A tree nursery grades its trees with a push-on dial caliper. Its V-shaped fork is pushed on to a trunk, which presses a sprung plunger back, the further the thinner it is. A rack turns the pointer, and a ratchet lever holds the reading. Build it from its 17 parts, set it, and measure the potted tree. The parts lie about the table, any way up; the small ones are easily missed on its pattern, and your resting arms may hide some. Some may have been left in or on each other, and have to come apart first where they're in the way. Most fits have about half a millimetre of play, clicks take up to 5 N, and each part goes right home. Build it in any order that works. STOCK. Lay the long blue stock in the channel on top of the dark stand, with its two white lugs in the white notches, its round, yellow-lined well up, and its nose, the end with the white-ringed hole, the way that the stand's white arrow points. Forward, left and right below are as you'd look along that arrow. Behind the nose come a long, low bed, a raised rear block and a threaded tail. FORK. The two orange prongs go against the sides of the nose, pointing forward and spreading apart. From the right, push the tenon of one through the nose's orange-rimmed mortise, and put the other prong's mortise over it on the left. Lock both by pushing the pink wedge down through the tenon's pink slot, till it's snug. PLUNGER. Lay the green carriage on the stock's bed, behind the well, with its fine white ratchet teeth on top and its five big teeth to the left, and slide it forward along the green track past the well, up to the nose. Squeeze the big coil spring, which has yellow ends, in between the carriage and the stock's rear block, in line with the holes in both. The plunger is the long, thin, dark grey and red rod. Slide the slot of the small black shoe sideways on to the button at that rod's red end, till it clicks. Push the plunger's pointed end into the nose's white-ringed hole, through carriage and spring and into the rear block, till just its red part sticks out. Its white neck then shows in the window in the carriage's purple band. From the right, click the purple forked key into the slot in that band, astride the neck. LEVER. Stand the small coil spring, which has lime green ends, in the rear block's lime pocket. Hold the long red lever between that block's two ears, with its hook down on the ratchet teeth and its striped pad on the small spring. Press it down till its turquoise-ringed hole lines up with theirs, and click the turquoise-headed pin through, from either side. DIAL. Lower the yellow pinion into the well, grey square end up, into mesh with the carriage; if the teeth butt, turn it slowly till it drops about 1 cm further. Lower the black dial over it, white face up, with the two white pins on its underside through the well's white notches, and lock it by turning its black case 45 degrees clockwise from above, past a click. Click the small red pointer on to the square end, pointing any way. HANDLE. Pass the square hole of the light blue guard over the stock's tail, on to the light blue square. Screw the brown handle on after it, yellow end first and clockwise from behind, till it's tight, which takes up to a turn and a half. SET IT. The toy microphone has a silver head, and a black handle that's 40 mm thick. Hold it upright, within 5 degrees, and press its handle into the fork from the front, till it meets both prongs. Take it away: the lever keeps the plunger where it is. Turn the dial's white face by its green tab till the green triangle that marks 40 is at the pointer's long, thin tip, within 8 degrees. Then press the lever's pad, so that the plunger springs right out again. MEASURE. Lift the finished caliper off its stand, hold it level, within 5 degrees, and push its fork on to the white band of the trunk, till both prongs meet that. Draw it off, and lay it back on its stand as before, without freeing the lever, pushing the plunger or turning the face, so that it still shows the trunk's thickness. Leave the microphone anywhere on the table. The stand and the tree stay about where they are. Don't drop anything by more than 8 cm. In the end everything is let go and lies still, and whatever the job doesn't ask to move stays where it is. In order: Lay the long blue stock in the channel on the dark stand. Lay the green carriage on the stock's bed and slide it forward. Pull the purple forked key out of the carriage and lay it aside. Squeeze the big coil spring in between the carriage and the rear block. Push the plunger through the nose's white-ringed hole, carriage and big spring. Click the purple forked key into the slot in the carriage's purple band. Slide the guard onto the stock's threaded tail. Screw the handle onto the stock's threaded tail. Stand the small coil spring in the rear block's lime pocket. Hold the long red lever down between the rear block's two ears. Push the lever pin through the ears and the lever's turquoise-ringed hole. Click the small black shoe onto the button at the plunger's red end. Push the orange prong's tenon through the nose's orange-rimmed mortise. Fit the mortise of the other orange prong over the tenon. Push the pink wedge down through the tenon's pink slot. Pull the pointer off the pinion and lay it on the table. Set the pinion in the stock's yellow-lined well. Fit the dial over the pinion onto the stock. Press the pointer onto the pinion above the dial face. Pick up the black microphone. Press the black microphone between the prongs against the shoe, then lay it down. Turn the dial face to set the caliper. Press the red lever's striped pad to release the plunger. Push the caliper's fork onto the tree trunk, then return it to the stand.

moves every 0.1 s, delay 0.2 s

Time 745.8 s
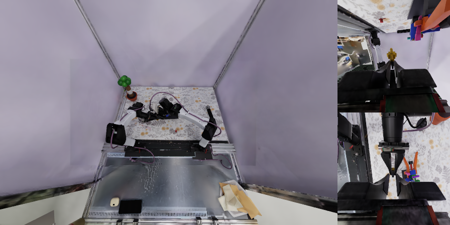C560 R474693347428568511510494599019 L476701348585553495510494599009

R502497501500500500492
R502497500
R502497500
R502497501
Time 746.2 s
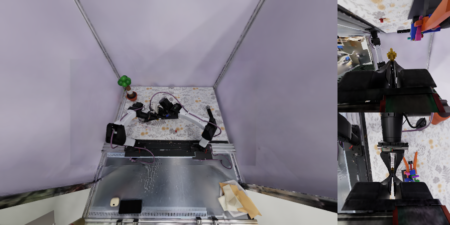C560 R474693348428568511510494599006 L476701348585553494510494599009

R502497500
R502497500
R501497500
R501498500
R501498500
R501498500
R501498500
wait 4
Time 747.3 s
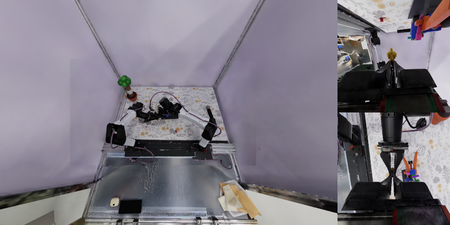C560 R475692348428568511510495599006 L476701348585552494510494599009

L499501500501500500529
L499502500501500500529
L499502500501500500525
R497499499
R496498499
R496498499
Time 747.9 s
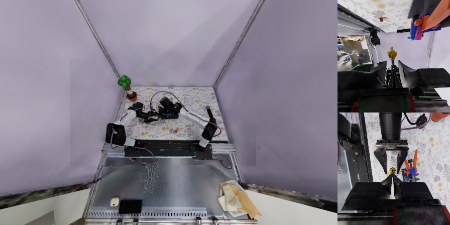C560 R476693348429569511511496599006 L476701348585552494510494599036

R496498499
R496498500 L500501498
R497498501 L500501498
R497498501
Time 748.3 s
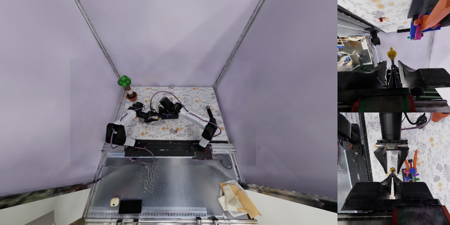C560 R476693348429569511511496599006 L476701348585552495510493599036

R497499501
R498499500
hold
hold
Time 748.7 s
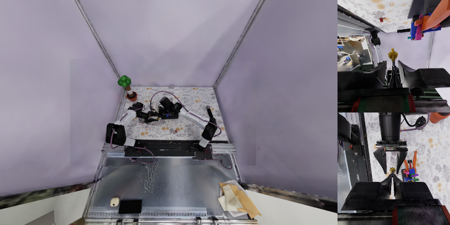C560 R475692349428568511511495599006 L476701348585552495510493599036

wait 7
R511501498
R520500497499499499495
R531500500498503497496 L500501499
R537500505497507496496 L499501498500501501500
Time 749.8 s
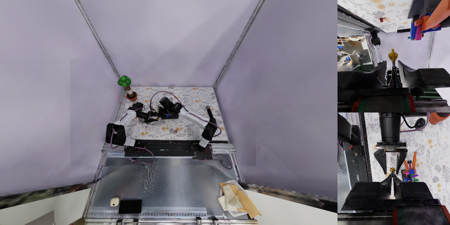C560 R476692348428568511510494599006 L476701348585552495510493599036

R537504514494515492495 L496501498503502502500
R534510519491520489496 L492500499506503503500
R528513524489524486495 L493501502512506505500
R523510529489527486495 L494503505517508507500
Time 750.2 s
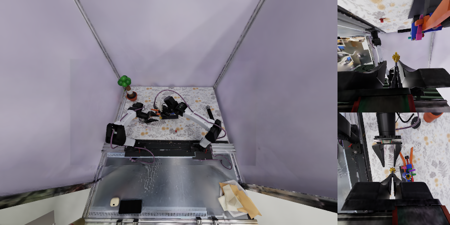C560 R483688350428568516515494599006 L475701347585552494512492599036

R520512533489529485495 L498503507522510509500
R522517532487530484495 L500504510525511510500
R524517531487530484496 L502507510526512511500
R525516531487530485496 L504507509527513511500
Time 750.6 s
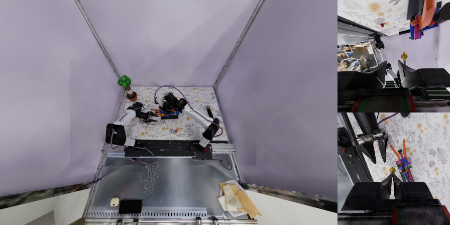C560 R486687357437574525534497594006 L473703347582557496518480596036

R521513531489528487495 L505507511528513511500
R517512530491526489495 L505506512529513510500
R514518523493519490495 L505504514530513510500
R513524516494514492495 L505503515531513510500
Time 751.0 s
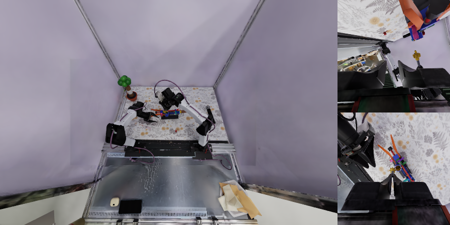C560 R488686367450580532554500584006 L474706347576565499532465588036

R514524509494510493495 L505502515531513510500
R512520507495508494495 L505502515531513510500
R512519506495507494495 L505502516531513510500
R511519505495506494495 L505503516531513510500
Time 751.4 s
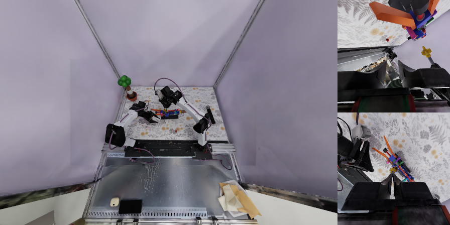C560 R489687371455582535561500579006 L475709348570571504546450573036

R511519505495506494495 L505504516531512510500
R511519505495506494495 L505505515531512510500
R510517504496506494495 L505506514530512510500
R507512502497504496495 L504507514530512510500
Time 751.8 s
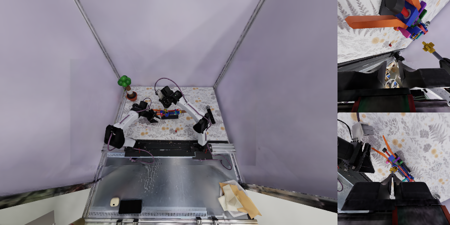C560 R489688372456583535563500578006 L477710349566574513559439552036

R504505499499502498495 L505507512526511509500
R501501498 L505506509523510508500
L506504508520508506500
R500498499 L505502508516506505500
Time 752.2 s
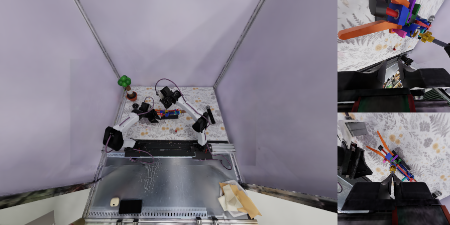C560 R491692373462586534566500575006 L478713350562576522569435530036

R499497499 L504500509513504503500
R499497499 L503498510510502502500
R499497499 L502498510508501501500
R500497499 L503497509507500500500
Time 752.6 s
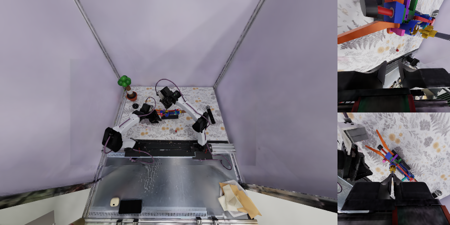C560 R492693373462586534566500575006 L478715349560576525574435519036

R500497499 L503497508506500500500
R499497499 L503497508506500500500
R499496500 L503497507505500500500
R499496500 L502497505504500500500
